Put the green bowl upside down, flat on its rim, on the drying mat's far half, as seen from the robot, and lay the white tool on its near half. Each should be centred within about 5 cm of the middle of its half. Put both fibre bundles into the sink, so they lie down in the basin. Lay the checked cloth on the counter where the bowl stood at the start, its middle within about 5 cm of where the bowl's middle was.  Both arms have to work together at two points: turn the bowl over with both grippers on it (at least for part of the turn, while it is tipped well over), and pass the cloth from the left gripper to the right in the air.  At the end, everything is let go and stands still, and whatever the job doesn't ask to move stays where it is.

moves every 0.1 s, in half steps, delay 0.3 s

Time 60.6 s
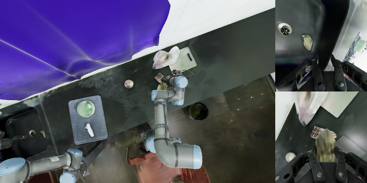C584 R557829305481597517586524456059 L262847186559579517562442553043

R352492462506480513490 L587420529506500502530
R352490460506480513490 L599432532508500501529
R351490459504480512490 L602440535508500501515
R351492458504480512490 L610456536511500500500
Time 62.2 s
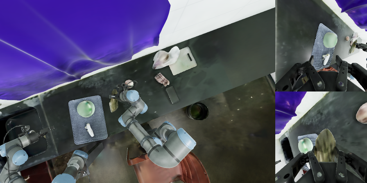C584 R448823272444583503583556504059 L338813211556575535564433538074

R358492441495476513490 L617476536512500502500
R358492439493476512490 L614478538513500501500
R358492439493476512490 L615478536515500501500
R372492444494478510490 L597480531511500500500
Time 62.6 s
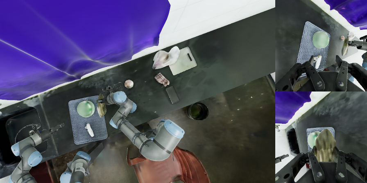C584 R422821262438578492577563515059 L359809218555572542565432532074

R384492451495480509490 L582482525508500501500
R419496465495486507490 L554490516
R445498477498490506490 L537494510504500501500
R478500489 L515498506
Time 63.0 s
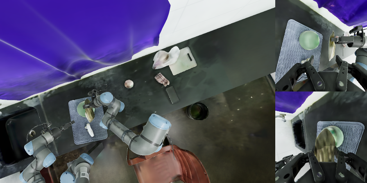C584 R397820251434573479569569523059 L379805225555569547566430527074

R489500496 L506498502
hold
hold
hold
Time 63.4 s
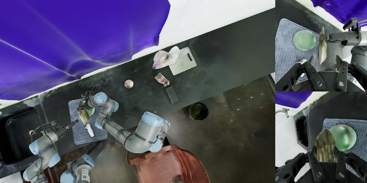C584 R388819247433570475565571526059 L385803226554568549566430525074

hold
L509514510
L519528518
L536554533
L546568541
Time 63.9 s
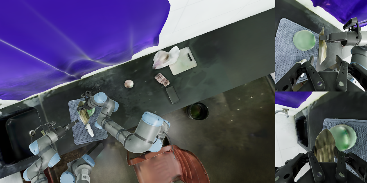C584 R388819247433570475565571526059 L385803227554568549566430525074

L543564538
L532546527
L515522512500500500460
L509510505500498500460
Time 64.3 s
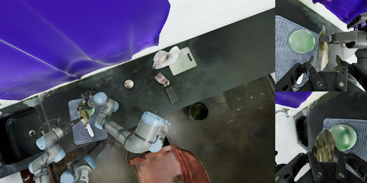C584 R388819247434570475565571526059 L392813233554568549566429525074

L504502501500496500460
L504502501500496500460
L502502501500496500461
L500500500497496501469
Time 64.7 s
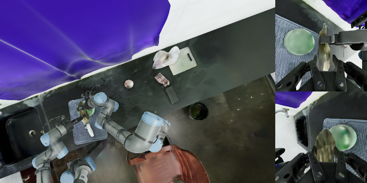C584 R388819247434570475565571526059 L394817235555568548566429524047

L502500501497496501471
L502500501497496501471
R500500500500500500529 L500500500500500500471
R500500500500500500529
